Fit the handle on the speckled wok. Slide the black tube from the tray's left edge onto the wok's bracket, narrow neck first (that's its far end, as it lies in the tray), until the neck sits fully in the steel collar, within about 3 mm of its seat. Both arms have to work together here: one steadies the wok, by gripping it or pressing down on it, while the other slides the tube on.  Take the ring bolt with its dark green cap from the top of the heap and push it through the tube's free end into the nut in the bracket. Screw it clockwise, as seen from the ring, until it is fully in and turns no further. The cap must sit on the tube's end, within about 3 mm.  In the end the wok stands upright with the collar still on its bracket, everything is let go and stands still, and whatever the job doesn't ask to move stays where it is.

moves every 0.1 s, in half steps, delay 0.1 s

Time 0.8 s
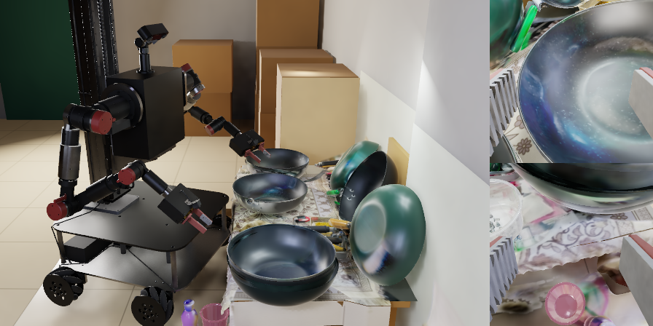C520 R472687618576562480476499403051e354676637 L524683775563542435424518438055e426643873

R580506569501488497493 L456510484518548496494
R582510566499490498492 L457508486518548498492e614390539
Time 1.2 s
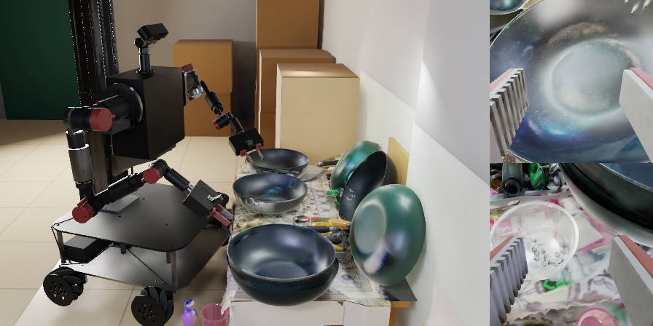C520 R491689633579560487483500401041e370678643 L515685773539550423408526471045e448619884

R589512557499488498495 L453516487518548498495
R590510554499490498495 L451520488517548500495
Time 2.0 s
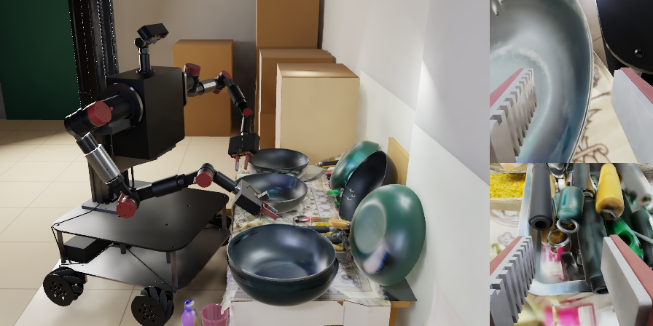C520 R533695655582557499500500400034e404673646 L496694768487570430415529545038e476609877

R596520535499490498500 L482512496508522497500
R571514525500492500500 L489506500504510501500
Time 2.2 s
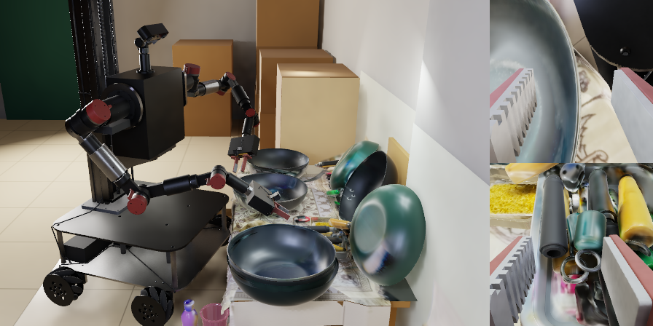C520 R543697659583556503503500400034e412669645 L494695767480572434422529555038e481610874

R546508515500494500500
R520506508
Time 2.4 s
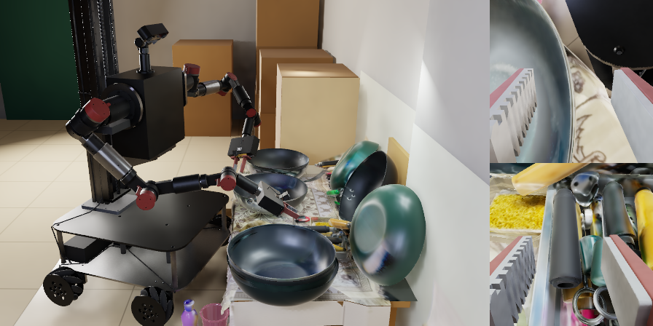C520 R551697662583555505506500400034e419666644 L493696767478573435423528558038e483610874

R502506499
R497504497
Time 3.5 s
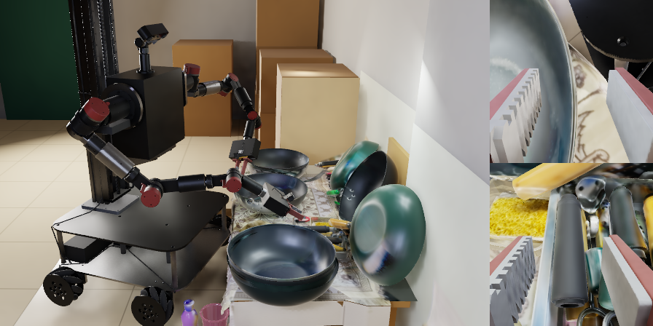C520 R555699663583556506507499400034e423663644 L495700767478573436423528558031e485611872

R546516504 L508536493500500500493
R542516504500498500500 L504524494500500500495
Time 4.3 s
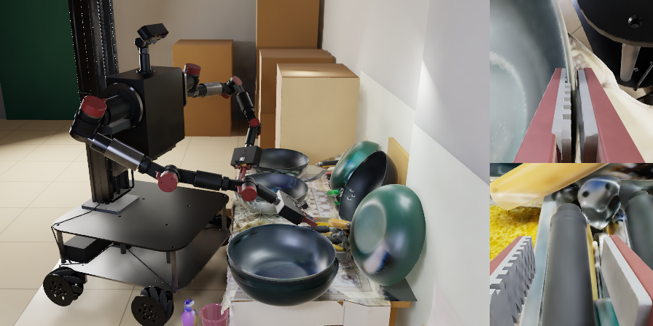C520 R567708664583555507508500400034e437650643 L496707765478573436424529559003e489614868

R502504499
hold
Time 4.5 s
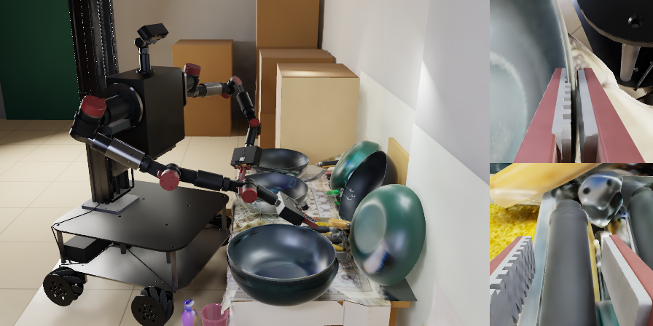C520 R567709664583555507508500400034e438649643 L496707765478573436424529559003e489614868

hold
hold
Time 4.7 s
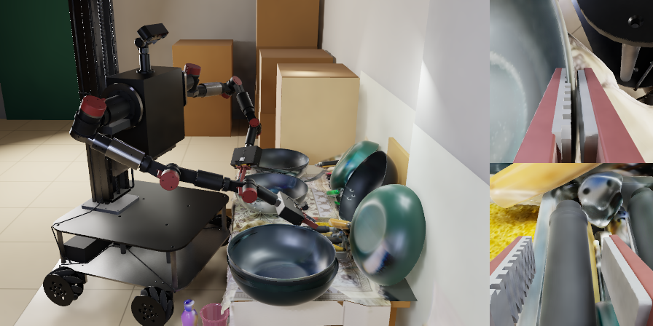C520 R568709664583555507508500400034e438649643 L496707765478573436424529559003e489614868

hold
R503510501
R504518501
R503516501
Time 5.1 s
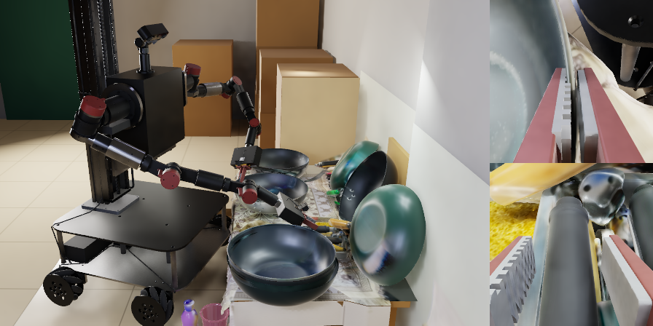C520 R568710664583555507508500400034e439648643 L496707765478573436424529559003e489614868

R503516501
R502514499
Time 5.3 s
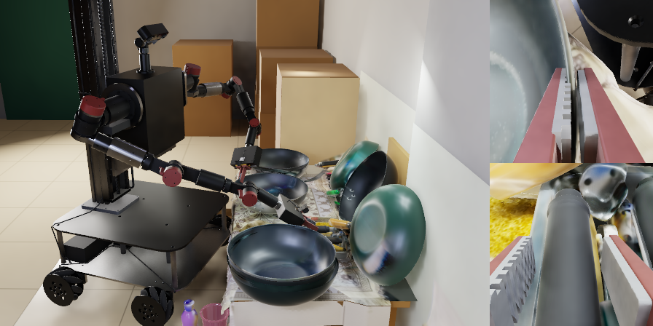C520 R568712664583555507508500400034e440646644 L496707765478573436424528559003e489614868

R503506501
hold
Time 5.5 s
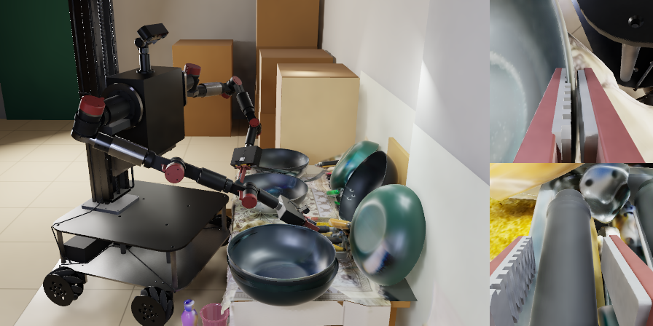C520 R569712664584554507509499400034e442643644 L496707765478573436424528559003e489614868

hold
R500500500501500502467
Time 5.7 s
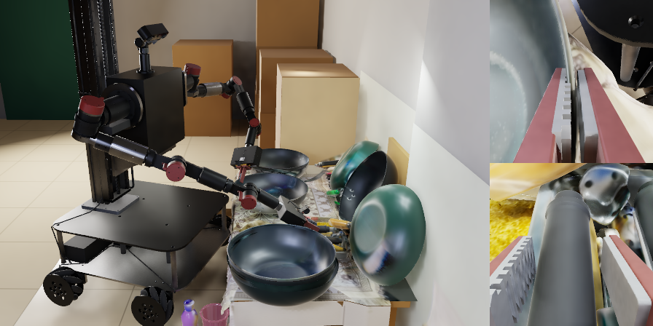C520 R569712664584554506509499400034e443642644 L496707765478573436424528559003e489614868

R499502498501500502467
R500502500500500500472
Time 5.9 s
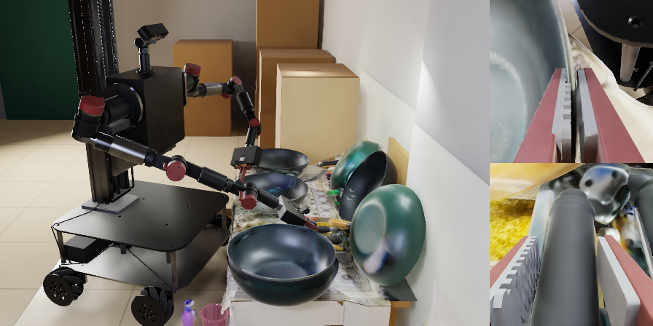C520 R569712664584555507509499400028e443642644 L496707765478573436424528559003e489614868

R500500500500500500473
R500500500500500500473
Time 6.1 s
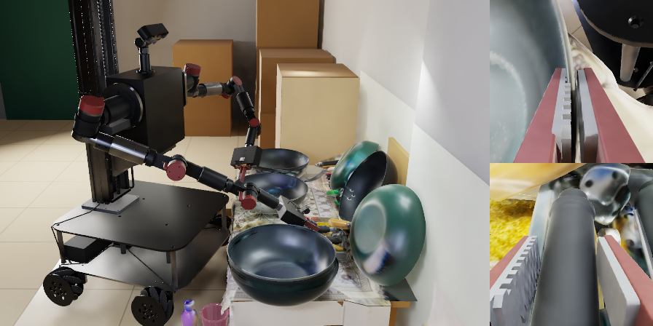C520 R569712664584554507508499400028e443642644 L496707765478573436424528559003e489614868

R500496500
R500490500
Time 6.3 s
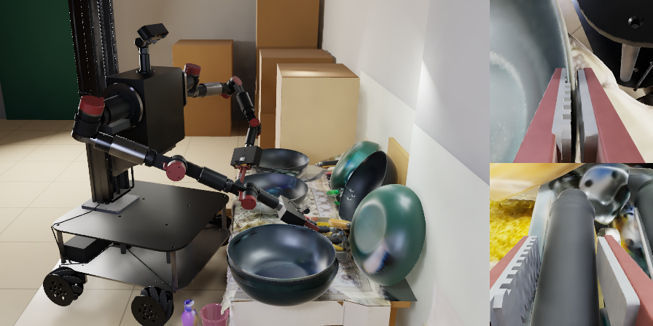C520 R569712664584555507508500400028e443643644 L496707765478573436424528559003e489614868

R500478500
R500468500
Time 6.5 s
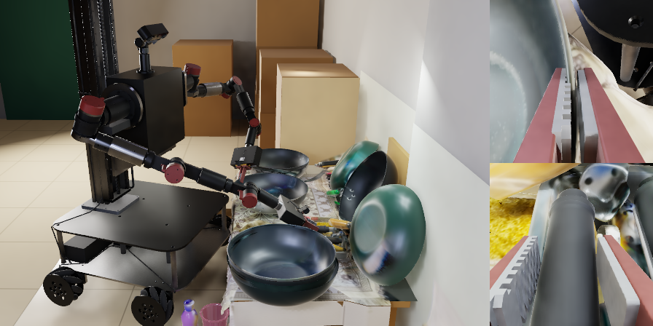C520 R569711664583555507508500400028e441645644 L496707765478573436424528559003e489614868

R497456499
R497446499
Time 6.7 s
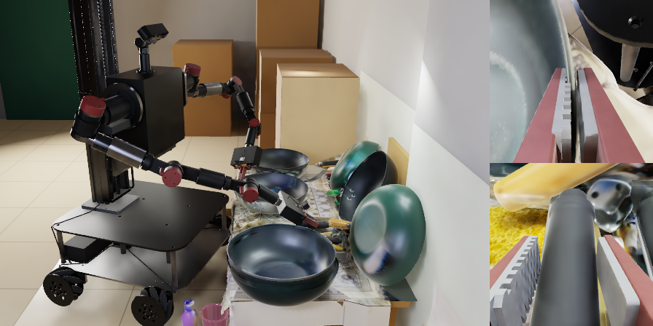C520 R568707666583555507509500400028e439648644 L496707765478573436424528559003e489614868

R500460500
R500472500
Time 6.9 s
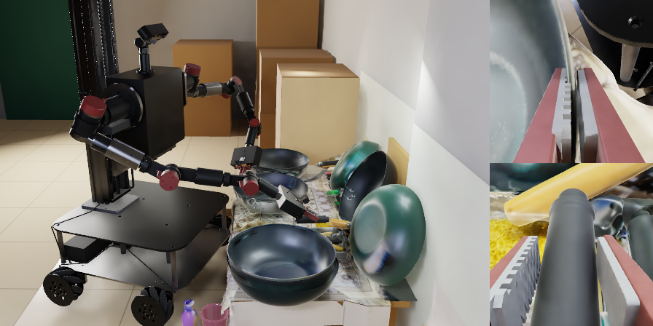C520 R568701666583555507509500400028e437650643 L496707765478573436424528559003e489614868

R500482500
R500496500
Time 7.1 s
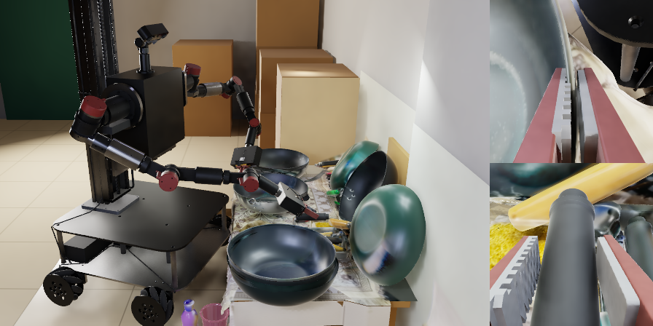C520 R568699666583556507509500400028e437650643 L496707765478573436424528559003e489614868

hold
hold
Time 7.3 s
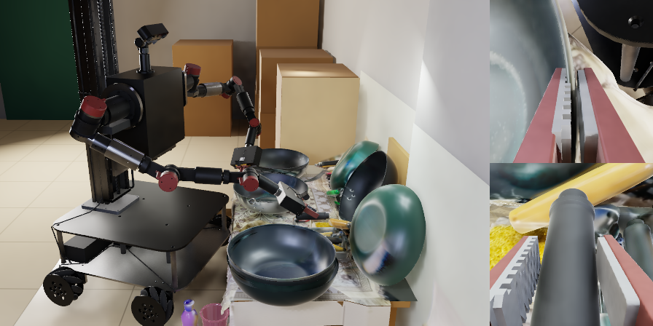C520 R568699666583555507509500400028e436651643 L496707765478573436424528559003e489614868

R483492500499490503490
R464484500497482503490
R430474500496472506490
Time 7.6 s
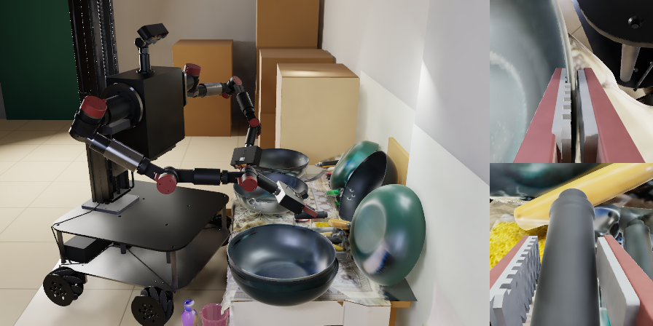C520 R566697665582556511514499401028e434654642 L496707765478573436424528559003e489614868

R401474502493460511490
R392474501493456511490
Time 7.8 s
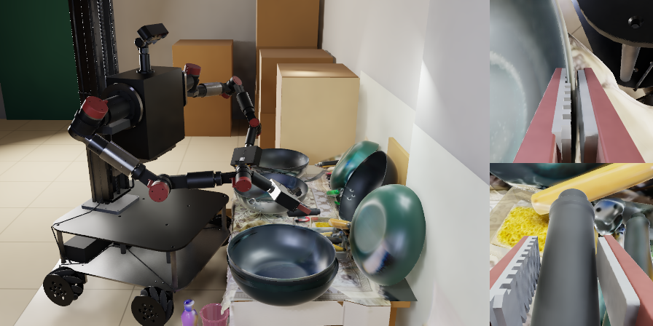C520 R557694666578559519526497403028e429659638 L496707765478573436424528559003e489614868

R389478504495454510490
R388482509493452511490
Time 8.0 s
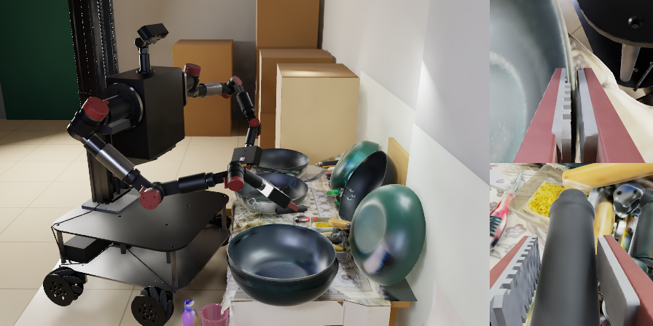C520 R545692666571563531542496410028e424664633 L496707765478573436424528559003e489614868

R388490507491452512490
R387496511494452513490
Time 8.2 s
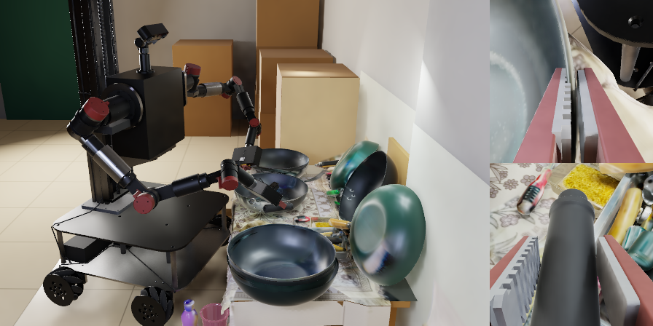C520 R533690667562567541559496419028e421666627 L496707765478573436424528559003e489614868

R389498517494452513490
R390502519493450511490
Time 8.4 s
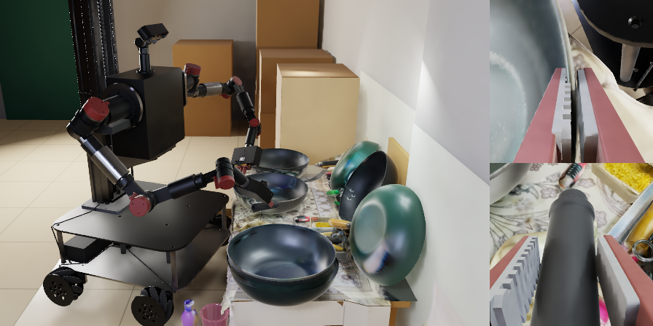C520 R520690669550571550573498431028e419666623 L496707765478573436424528559003e489614868

R389508522493450511490
R419510523495462508490
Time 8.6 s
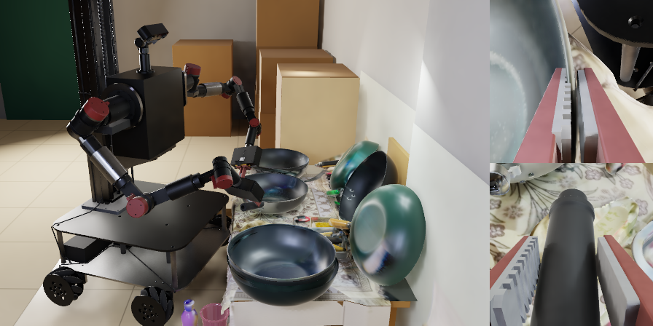C520 R508690672536574557585499447028e418667620 L496707765478573436424528559003e489614868

R452508526496474506490
R484506527499488503490
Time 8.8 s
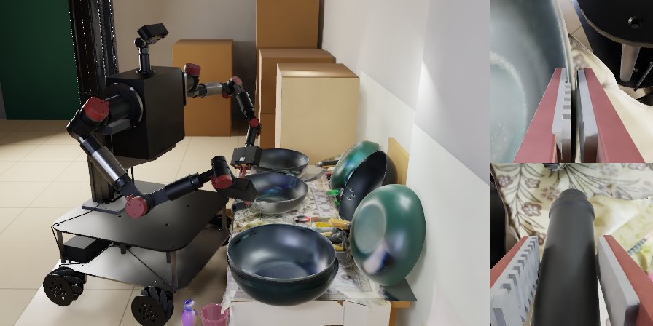C520 R500692674527576559591501458028e418667619 L496707765478573436424528559003e489614868

R508506529
R512504521
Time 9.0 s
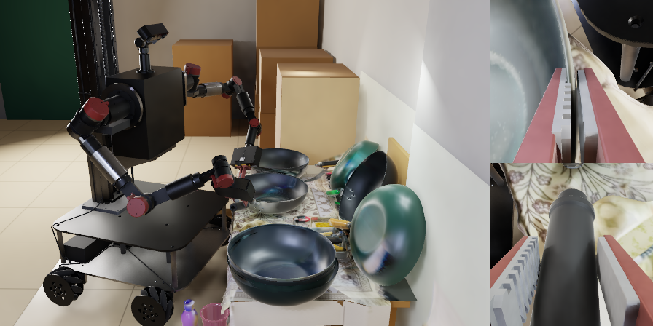C520 R499693676524577559592502461028e419666620 L496707765478573436424528559003e489614868

R507502514
R505500507
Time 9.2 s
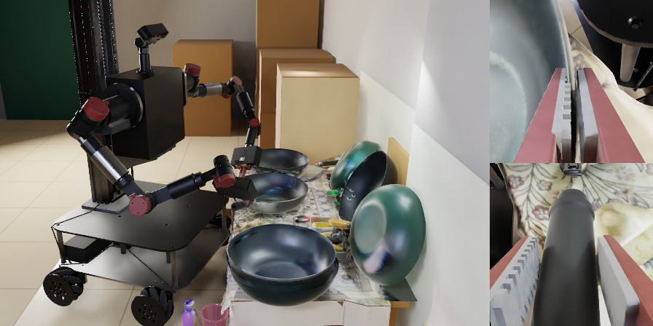C520 R499693679524577559592502461028e420666621 L496707765478573436424528559003e489614868

hold
hold
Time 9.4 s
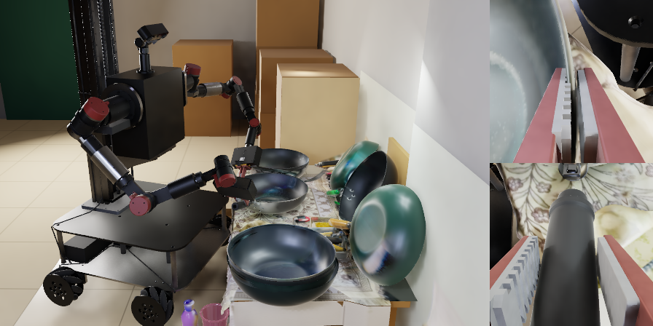C520 R500693679524577560592502461028e420666622 L496707765478573436424528559003e489614868

hold
R505500509
R507502514
R507500514
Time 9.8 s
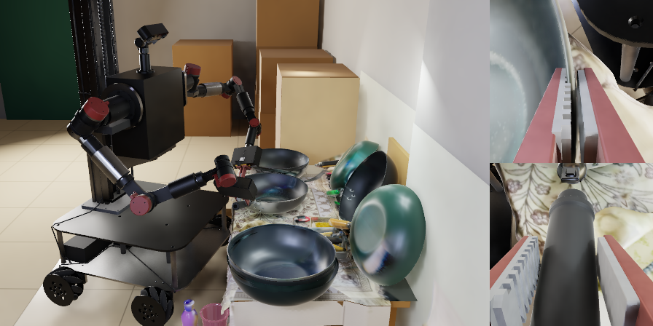C520 R500693680524577560592502461028e420666622 L496707765478573436424528559003e489614868

R507500512
R504502511
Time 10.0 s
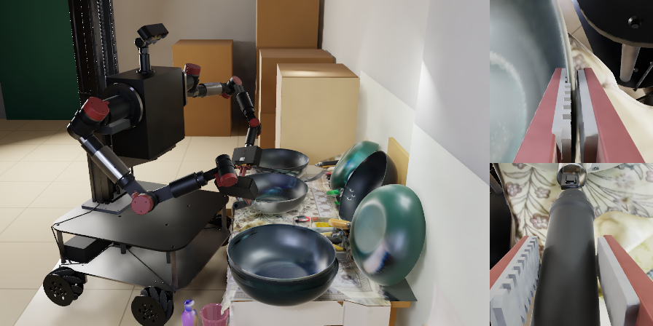C520 R501693681524577560592502461028e421666623 L496707765478573436424528559003e489614868

R504502511
R506502511
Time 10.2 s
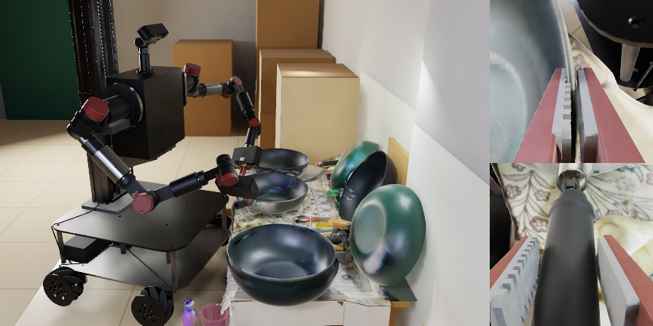C520 R502694683524577560592502461028e421665624 L496707765478573436424528559003e489614868

R506504511
R502502506
